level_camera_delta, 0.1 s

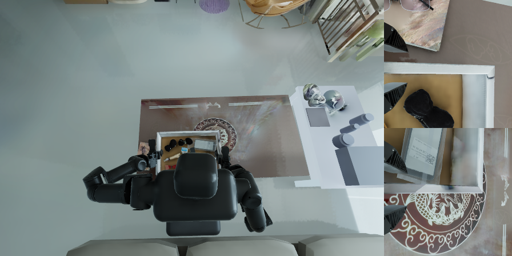R 239 1328 284, -3 76 65, 100 0 4, 48. L -254 1328 282, -1 91 42, 100 0 4, 45. Camera 1412, 1 94 34, 100 -1 0

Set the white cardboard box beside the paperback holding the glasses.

R499498498498499500516 L500495500500500500518
